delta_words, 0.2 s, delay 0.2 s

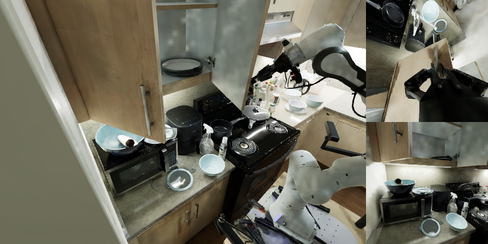R 343 337 819, -68 68 26, -36 0 -93, 21. Camera 1061, 0 58 81, 100 0 0

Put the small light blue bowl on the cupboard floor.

R right 39 down 1 near 33 ccw 1 tipright 1 open 17
